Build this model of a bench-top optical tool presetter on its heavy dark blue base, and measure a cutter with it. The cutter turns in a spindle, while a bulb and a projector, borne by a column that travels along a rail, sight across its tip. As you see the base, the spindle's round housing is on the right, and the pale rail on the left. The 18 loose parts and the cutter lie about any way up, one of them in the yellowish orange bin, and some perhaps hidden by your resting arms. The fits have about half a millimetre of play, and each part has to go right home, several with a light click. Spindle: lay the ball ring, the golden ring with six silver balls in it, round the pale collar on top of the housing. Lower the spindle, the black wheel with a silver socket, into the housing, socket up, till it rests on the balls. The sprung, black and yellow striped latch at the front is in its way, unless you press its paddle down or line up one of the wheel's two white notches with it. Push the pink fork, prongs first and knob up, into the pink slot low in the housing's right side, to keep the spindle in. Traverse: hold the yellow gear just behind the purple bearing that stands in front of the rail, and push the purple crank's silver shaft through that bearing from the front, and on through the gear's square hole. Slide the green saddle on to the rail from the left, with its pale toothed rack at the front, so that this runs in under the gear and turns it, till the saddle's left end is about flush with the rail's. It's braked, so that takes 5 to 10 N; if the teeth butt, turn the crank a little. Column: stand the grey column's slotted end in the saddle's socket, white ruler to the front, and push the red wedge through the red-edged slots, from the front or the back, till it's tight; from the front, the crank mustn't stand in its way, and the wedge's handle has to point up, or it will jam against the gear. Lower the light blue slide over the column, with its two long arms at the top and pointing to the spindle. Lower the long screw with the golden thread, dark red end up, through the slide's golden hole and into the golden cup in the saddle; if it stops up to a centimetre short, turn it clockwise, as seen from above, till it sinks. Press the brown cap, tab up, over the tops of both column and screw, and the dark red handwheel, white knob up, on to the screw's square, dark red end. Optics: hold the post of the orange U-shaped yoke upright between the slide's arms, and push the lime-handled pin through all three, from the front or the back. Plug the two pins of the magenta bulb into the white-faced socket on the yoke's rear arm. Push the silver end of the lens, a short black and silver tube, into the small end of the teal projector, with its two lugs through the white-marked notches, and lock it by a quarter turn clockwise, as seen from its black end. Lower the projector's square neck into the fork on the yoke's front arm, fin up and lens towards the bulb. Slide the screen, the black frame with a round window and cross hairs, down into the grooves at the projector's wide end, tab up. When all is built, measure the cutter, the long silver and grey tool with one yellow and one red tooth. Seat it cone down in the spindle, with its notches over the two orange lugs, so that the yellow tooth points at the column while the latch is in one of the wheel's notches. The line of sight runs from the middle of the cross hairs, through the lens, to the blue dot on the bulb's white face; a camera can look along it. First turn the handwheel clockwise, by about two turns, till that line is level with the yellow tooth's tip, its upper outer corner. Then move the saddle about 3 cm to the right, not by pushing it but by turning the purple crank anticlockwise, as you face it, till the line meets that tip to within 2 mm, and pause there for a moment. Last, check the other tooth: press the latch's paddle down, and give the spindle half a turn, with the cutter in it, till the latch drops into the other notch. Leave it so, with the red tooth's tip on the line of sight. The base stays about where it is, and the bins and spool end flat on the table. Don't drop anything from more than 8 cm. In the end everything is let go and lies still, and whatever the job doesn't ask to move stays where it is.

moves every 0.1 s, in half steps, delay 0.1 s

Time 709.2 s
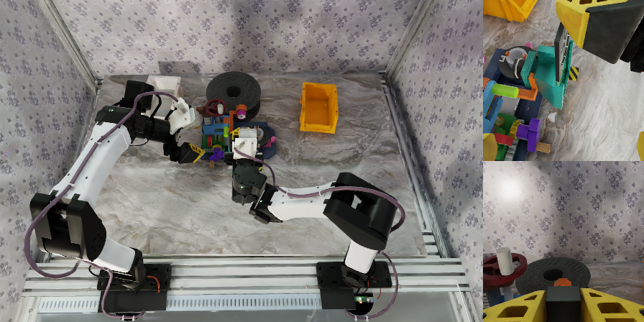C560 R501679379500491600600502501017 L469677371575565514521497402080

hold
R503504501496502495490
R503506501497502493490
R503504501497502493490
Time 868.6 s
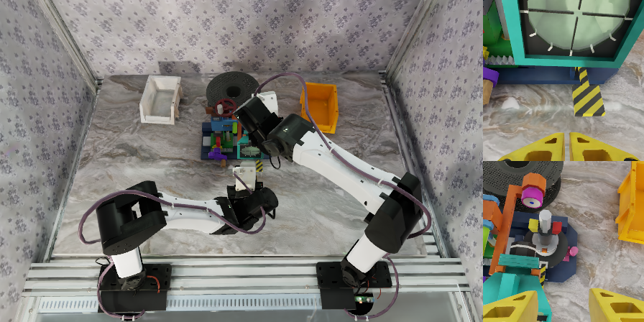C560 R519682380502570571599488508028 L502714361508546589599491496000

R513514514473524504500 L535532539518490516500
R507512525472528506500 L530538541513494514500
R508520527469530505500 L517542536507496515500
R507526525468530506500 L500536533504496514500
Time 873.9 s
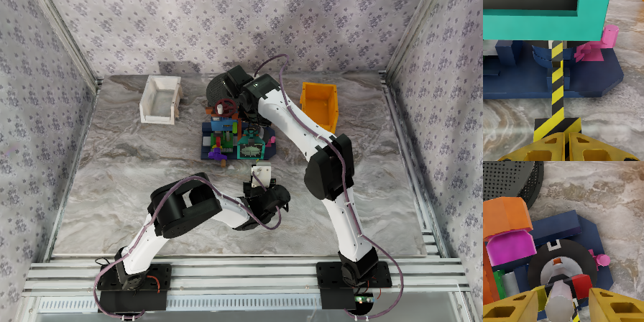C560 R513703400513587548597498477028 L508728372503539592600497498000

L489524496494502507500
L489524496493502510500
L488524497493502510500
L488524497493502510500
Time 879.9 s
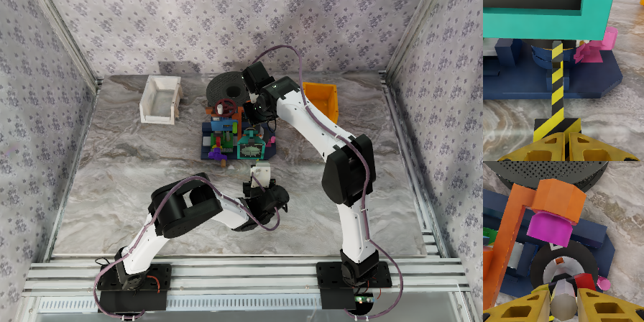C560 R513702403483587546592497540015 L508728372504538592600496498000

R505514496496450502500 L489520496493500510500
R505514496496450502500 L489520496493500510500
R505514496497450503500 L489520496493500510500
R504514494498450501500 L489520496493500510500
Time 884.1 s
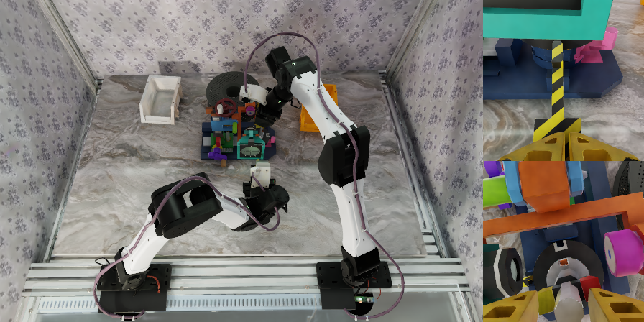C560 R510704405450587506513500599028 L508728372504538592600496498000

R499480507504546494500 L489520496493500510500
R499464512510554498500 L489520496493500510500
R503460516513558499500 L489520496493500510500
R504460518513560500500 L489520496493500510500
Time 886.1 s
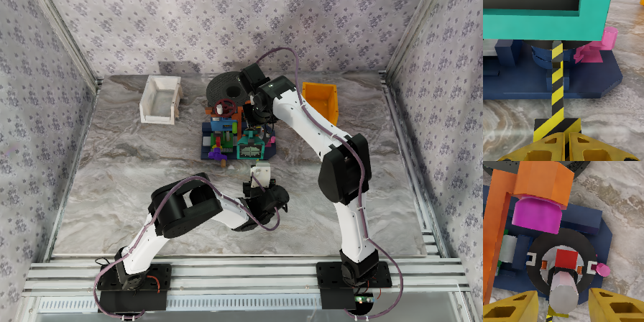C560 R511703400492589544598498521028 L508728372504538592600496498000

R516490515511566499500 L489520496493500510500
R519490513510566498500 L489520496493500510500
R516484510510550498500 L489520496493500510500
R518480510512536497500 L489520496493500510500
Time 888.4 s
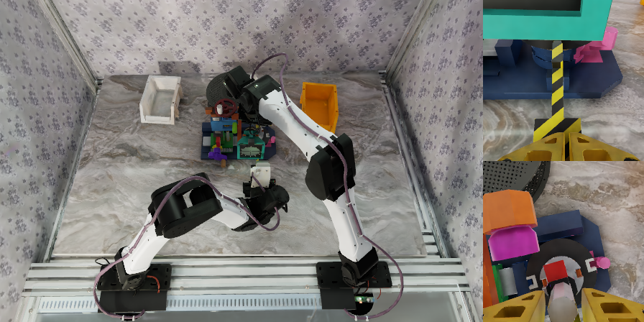C560 R513704400511587547599496485020 L508728372504538592600496498000

R499490503503500507500 L489520496493500510500
R497486503503500507486 L489520496493500510500
R495484502504500505486 L489520496493500510500
R497486503504500505492 L489520496493500510500
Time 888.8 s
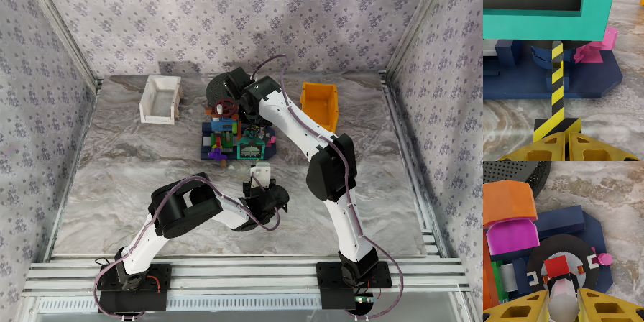C560 R513704400509588547599497486014 L508728372504538592600496498000

R498486505503500503492 L489520496493500510500
R498486505503500503492 L489520496493500510500
R498488505 L489520496493500510500
R498490505 L489520496493500510500
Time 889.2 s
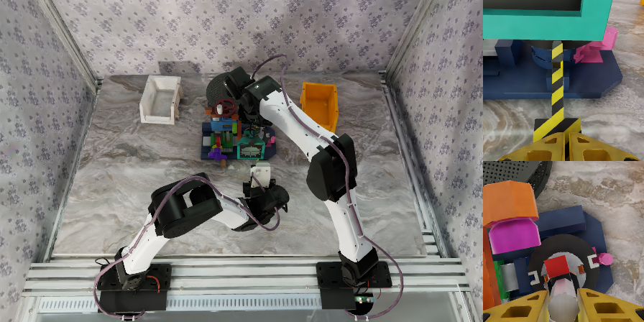C560 R513704400509588547599498486014 L508728372504538592600496498000

R498490505 L489520496493500510500
R498490505 L489520496493500510500
R498490505 L489520496493500510500
R497492503 L489520496493500510500
R499492503 L489520496493500510500
R499494503 L489520496493500510500
R499496503 L489520496493500510500
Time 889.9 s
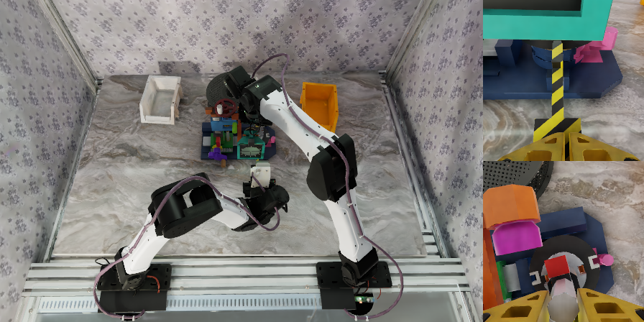C560 R512703400508588547599498486014 L508728372504538592600496498000

R499496503 L488520497493500510500
L489520496493500510500
L489520496493500510500
L489522496493500510500
L489520496493500510500
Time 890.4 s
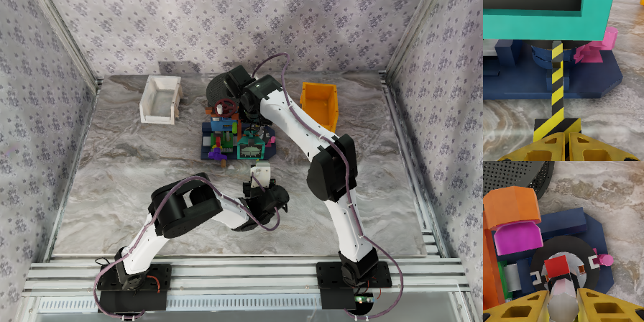C560 R512703400508588547599498486014 L508728372504538592600496498000

R500502504500496500506 L489520496493500510506
R502504504500490500500 L488520497493500510500
R502504504500478500500 L489520496493500510500
R500506504501466497500 L489520496493500510500
R499512503501458497500 L489520496493500510500
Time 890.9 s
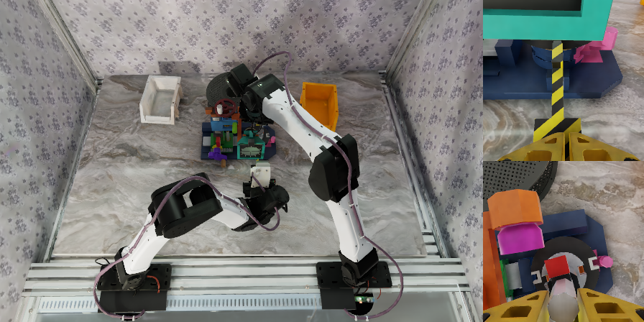C560 R513701400504587549600500492015 L508728372504538592600496498000

R496520502500454496500 L489520496493500510500
R495524502498452495500 L489520496493500510500
R495524502498450495500 L489520496493500510500
R495526502498450495500 L489520496493500510500
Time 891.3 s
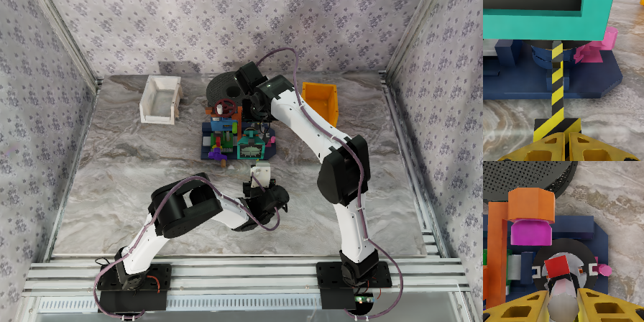C560 R513700402493587548599500515015 L508728372504538592600496498000

R494526501500450496500 L489520496493500510500
R494526501500448496500 L489520496493500510500
R494524501500448496500 L489520496493500510500
R492524501498448496500 L489520496493500510500
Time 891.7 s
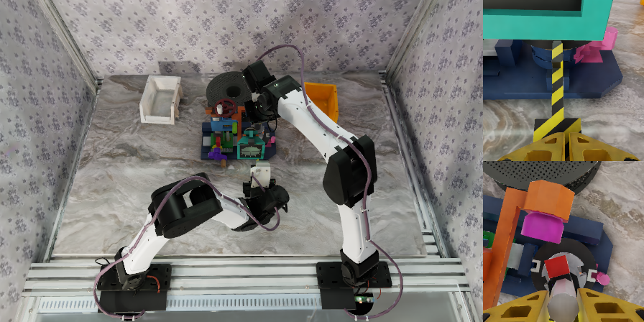C560 R513700402483587546593499537015 L508728372504538592600496498000

R492524501499448498500 L489520496493500510500
R493524499499448498500 L488508497493500510500
R492526497499448498500 L488496499493498510500
R492524497501448497500 L488484499493498510500
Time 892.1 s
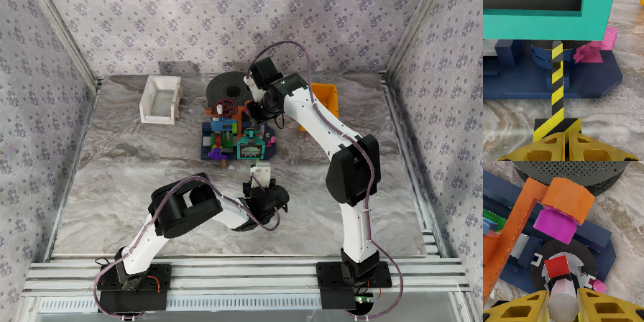C560 R513700403474587541584499554015 L508728372504538592600496498000

R492524497501448497500 L488474499493498508500
R493526499499448498500 L489462501494498507500
R493526499499446498500 L492450501495496504500
R492526497497446497500 L497448493
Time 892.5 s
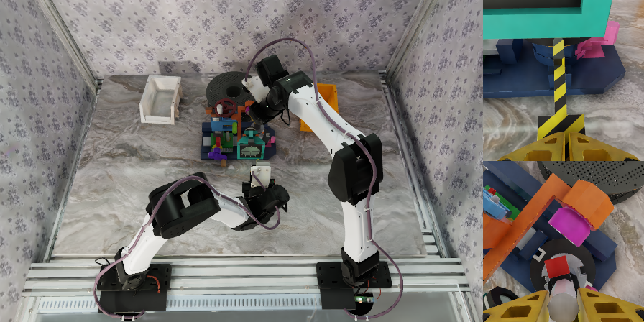C560 R513700404466587536570498571015 L507728371503542591600500496000

R492528497497448497500 L501444484
R494538496494460496500 L505444487504496494500
R493562485484462494500 L509440481505498491500
R493574479479462492500 L511438480507498490500
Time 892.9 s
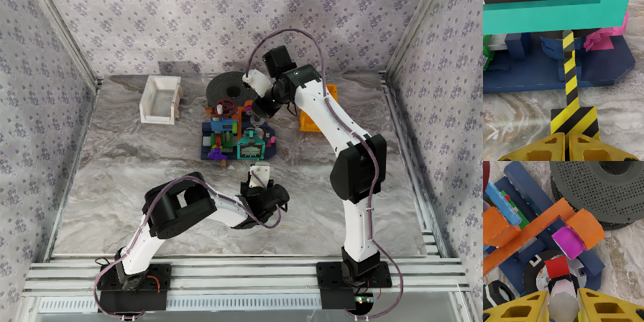C560 R512694408458583537556492582015 L505729371501545589600504497000

R493572479479462492500 L512436477508496490500
R496570476477468493500 L513432474509498487500
R496568473477472493500 L514430472511496486500
R496570473475476494500 L512426473510496484500
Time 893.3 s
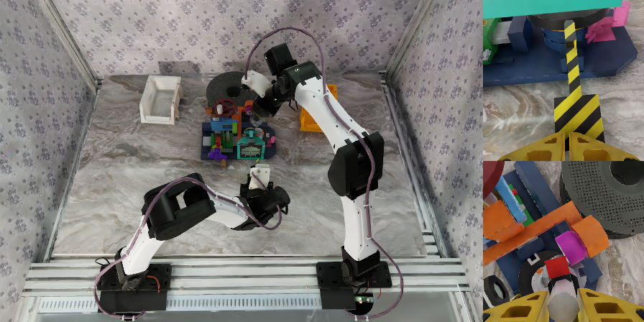C560 R512694409455583532545489589015 L505730368500547588600508496000

R496570473475480494500 L515422480512496483500
R496570473473478495500 L515416489515494480500
R496570473473476495500 L519410494518494476500
R497570475473474495500 L522408495517494475500
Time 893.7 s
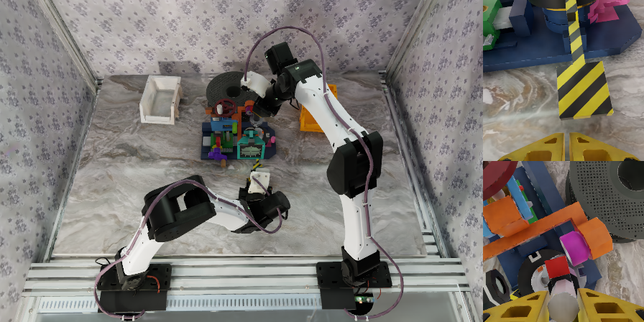C560 R511694409454584529538489592015 L504731366498549587599511496000

R496570473473474495500 L523406496517494475500
R497570470473472495500 L523406496519496474500
R497570469473472495500 L522410499518496476500
R497570469473472495500 L515430504516494482500
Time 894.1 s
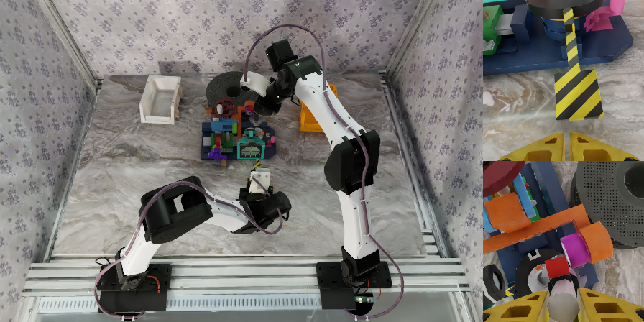C560 R511694410452584525529488595015 L505726364501547588600506496000

R497570469473472493500 L508454507511494486500
R497570469472476495500 L508476507507496490500
R498570468472482495500 L509484505503498492500
R498570468470488496500 L511486504503500492500
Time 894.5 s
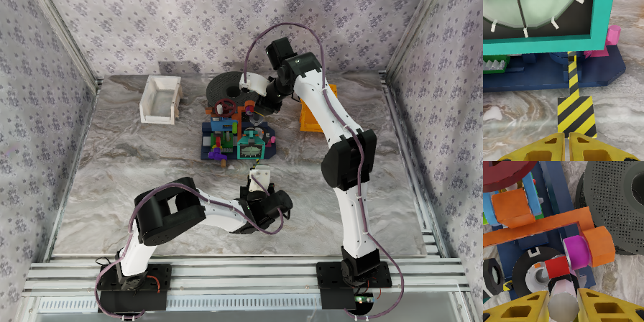C560 R511694410452585522521487597015 L505722365500543590600503499000

R497568469472490497500 L511488504
R497568470472492497500 L508492503
R497570470472492497500 L505494502
R498566472472494495500 L503496501
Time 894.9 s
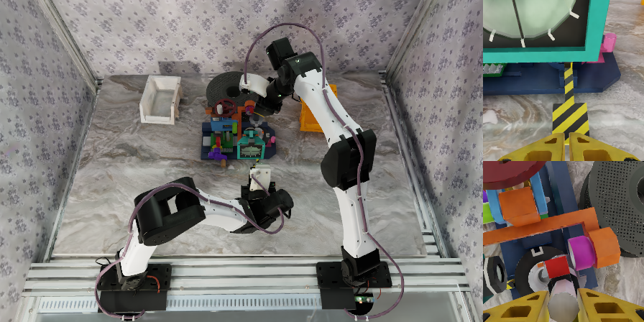C560 R510697409451585517518491598015 L506720365501542591600499499000

R503556477476496496500
R505538482485500496500
R503538483486500493500
R503536483486500493500
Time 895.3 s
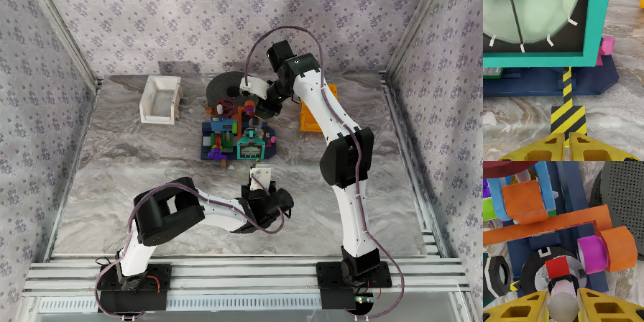C560 R510698409448584515517493598015 L506720365501542591600499499000

R506536484487500491500
R506536484487500491500
R506536484487500491500
R506536484487502491500
R504536485487502491500
R506536484487502491500
R506536484487502491500
R506536484487502491500
R506536484487502491500
R506530484488502492500
R507522486488504492500
R507516486489504494500
R507508486489506494500
R505502487489506494500
R505496487489508496500
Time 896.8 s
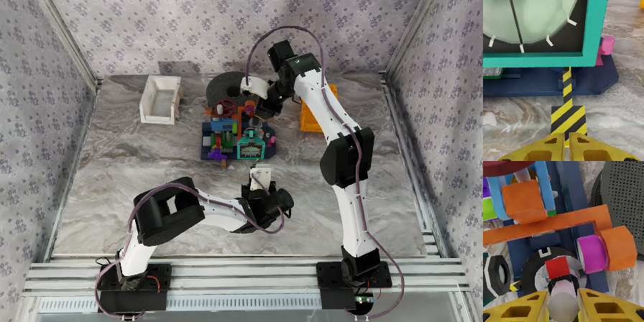C560 R510698409448585514517494598015 L506720365501542591600499499000

R506494484489510496500
R505494482492510497500
R507492481492512497500
R506492480494512496500
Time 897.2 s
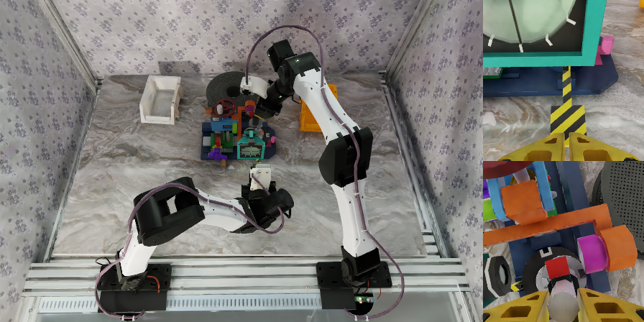C560 R510698408449585514519495598015 L506720365501542591600499499000

R508490479494514496500
R507488477494514496500
R508488479496512495500
R507488481496510495500
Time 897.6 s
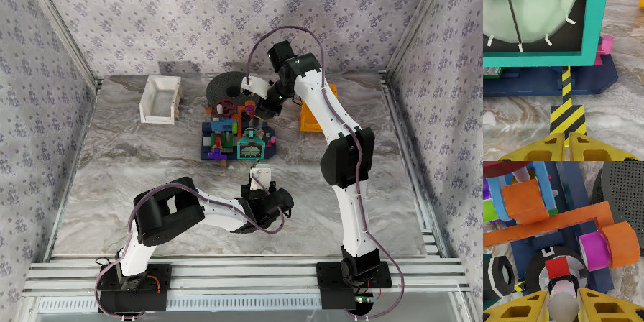C560 R510698408448584514521496598015 L506720365501542591600499499000

R507488481496510495500
R505488482496508495500
R505488482496508495500
R506488484496508495500
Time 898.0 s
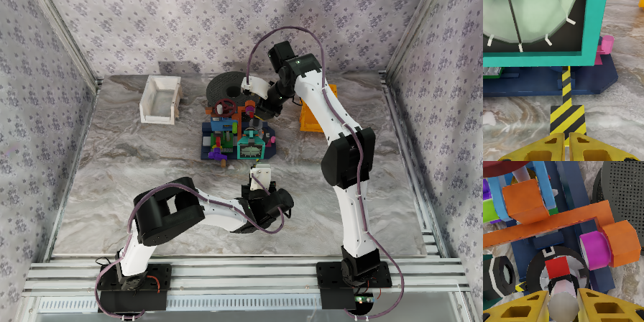C560 R510698408448584515522497597015 L506720365501542591600499499000

R506488484498506495500
R507488486499504494500
R506490489
R503488497
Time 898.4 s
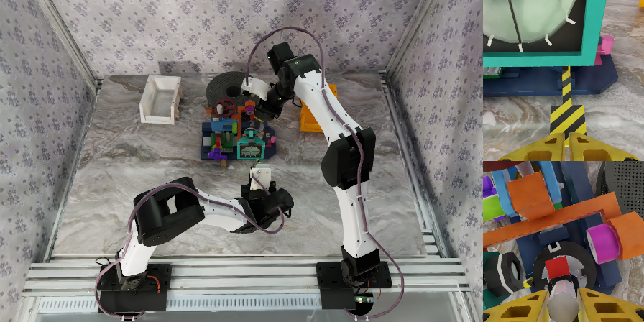C560 R512700405453587513525500597015 L506720365501542591600499499000

R497478503506500504500
R495476504506498504500
R495478504506498504500
R495478504506498504500
R495478504507498506500
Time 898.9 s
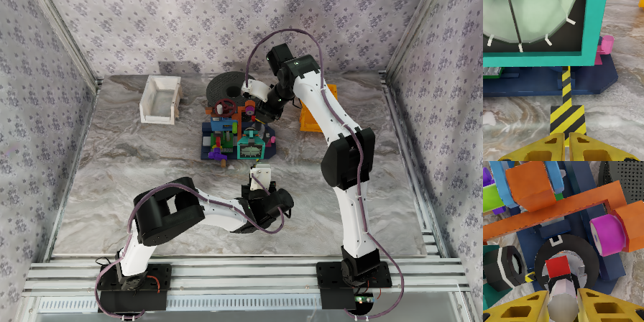C560 R512699405453587513526500597015 L506720365501542591600499499000

R495480504506498504500
R495482504506498504500
R494486505504498505500
R493492508504498505500
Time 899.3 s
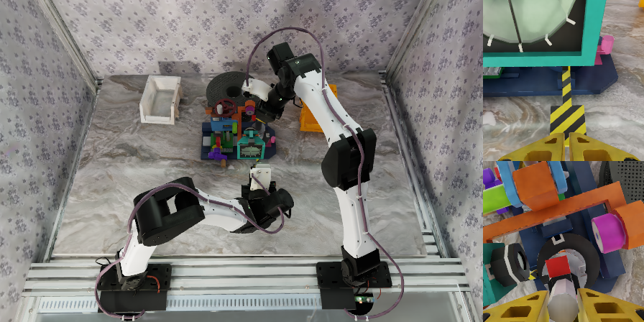C560 R513698403454588512526501597015 L506720365501542591600499499000

R492492512507498506500
R492494512507498506500
R492496512506498504500
R492496512506500504500
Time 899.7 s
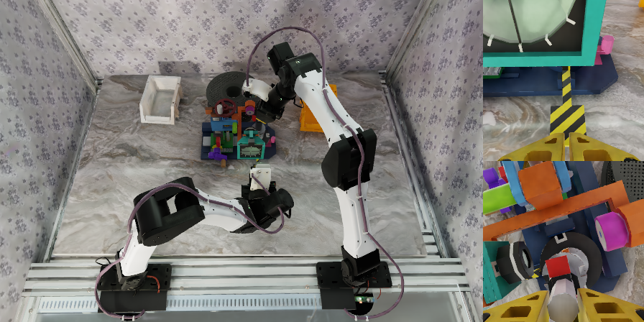C560 R512697403453587512525500597015 L506720365501542591600499499000

R494498511506500504500
R496498511
R498502505
R500506500
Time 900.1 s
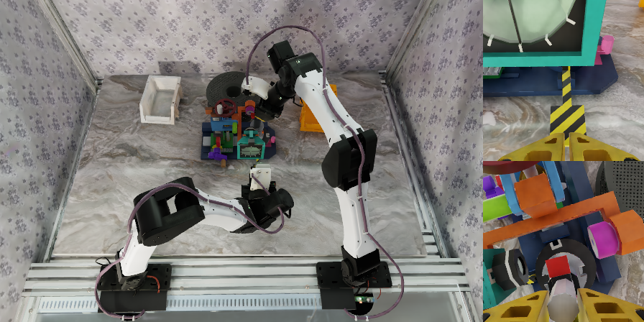C560 R511696405451586515525497597015 L506720365501542591600499499000

R501510497
R503510497
R502506499
hold
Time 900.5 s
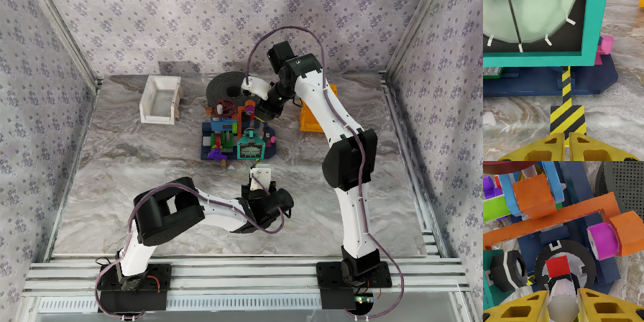C560 R511697405451586514525498597015 L506720365501542591600499499000

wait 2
R500500500498500496500
R499502503497500493500
R499506503497500493500
R502526499494500492500
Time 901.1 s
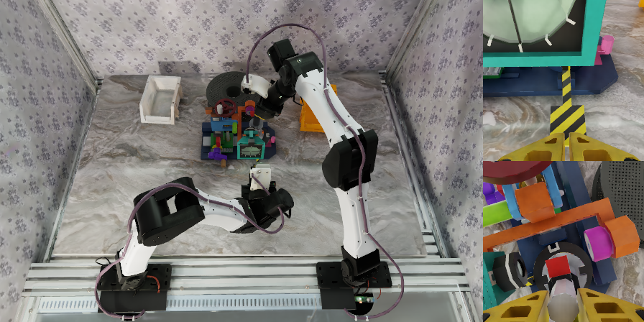C560 R510691406449584519525494597015 L506720365501542591600499499000

R506558493486500489500
R508566494485500487500
R507560497488502488500
R506554499491504489500
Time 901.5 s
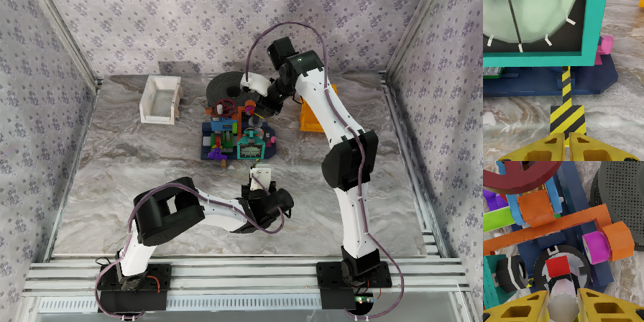C560 R511694405451585516525496597015 L506720365501542591600499499000

R504548500491510491500
R502536505495516494500
R501522508498526495500
R503508507500536496500
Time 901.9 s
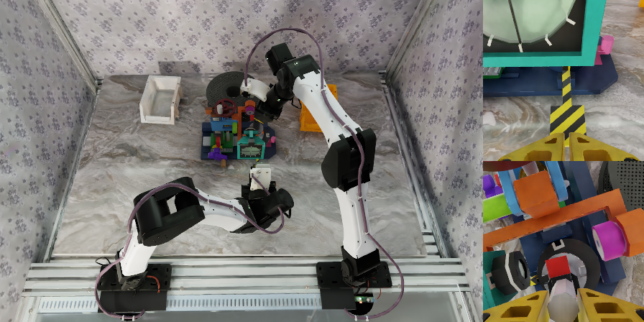C560 R511698404452587515529499596015 L506720365501542591600499499000

R503506507500542496500
R503508507500548496500
R502508510501550497500
R504508514501552497500
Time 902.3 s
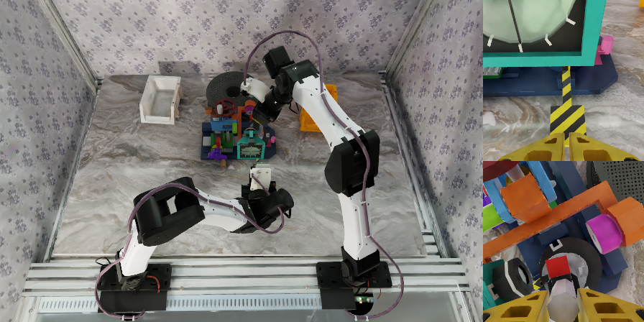C560 R512698403457587524548499588015 L506720365501542591600499499000

R504508514501552497500
R504508514502554499500
R507508515502554499500
R507508515504554498500
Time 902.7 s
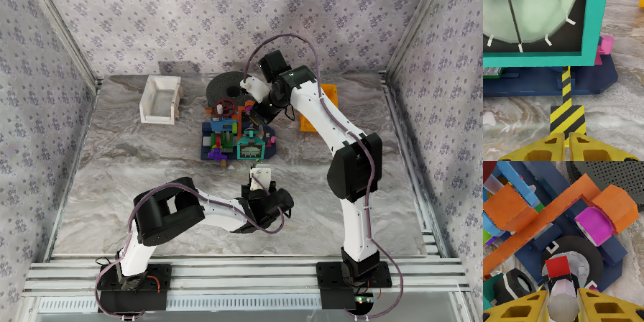C560 R512698402463587531564500577015 L506720365501542591600499499000

R507512516503554497500
R507516516503554497500
R507518516503556497500
R507522516504556498500
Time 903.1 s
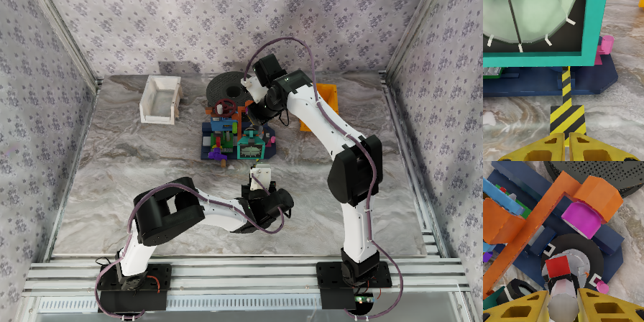C560 R512698401471588538579500561015 L506720365501542591600499499000

R507524516503556497500
R508528518503556497500
R508528518503556497500
R508528518503556497500
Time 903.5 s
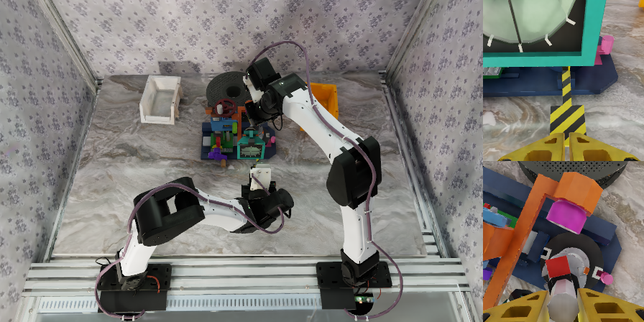C560 R512698400481587544592501539015 L506720365501542591600499499000

R506528519503556497500
R506530519502556495500
R507530521502556495500
R507530521499556494500
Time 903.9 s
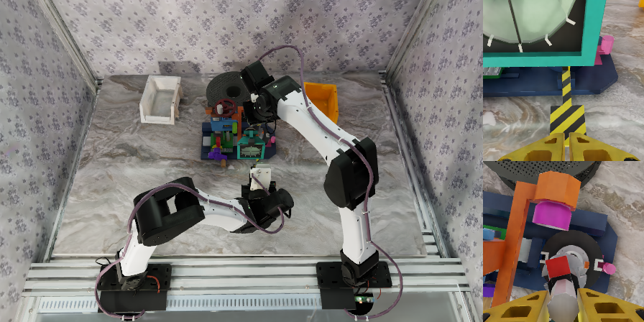C560 R512698399490587547598502517015 L506720365501542591600499499000

R507530521501552493500
R507532521501546493500
R506530519503538492500
R506530519503532492500
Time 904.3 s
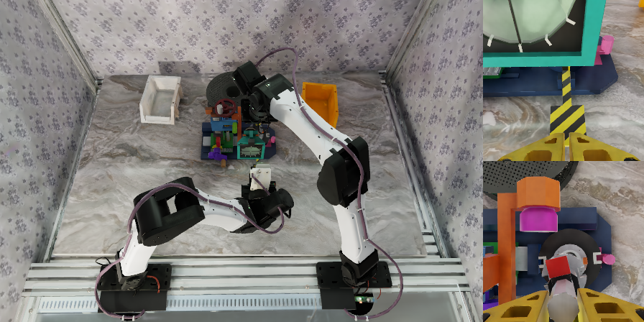C560 R512698398497588548600502501015 L506720365501542591600499499000

R506530519503524492500
R506530519502518490500
R506530519502514490500
R505528520502510490500
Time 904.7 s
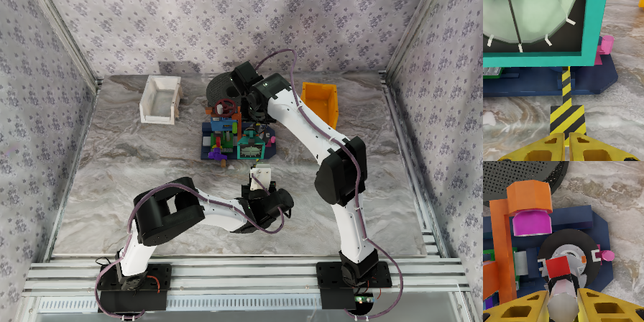C560 R512698398500588548600503495015 L506720365501542591600499499000

R505528520502510490500
R506528517502508490500
R505528511500506491500
R504526505499502494500
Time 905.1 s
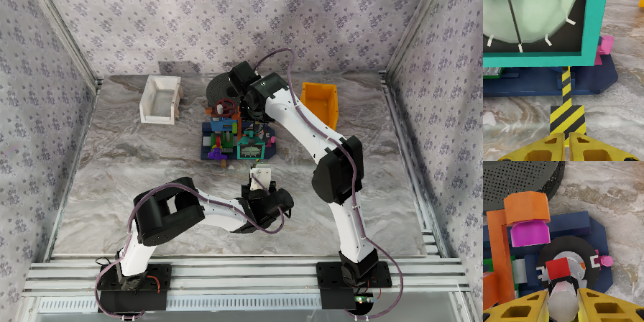C560 R512698400504586550600501491015 L506720365501542591600499499000

R503526503496500495500
R504526500494500496500
R505526496494500496500
R504524494492498497500
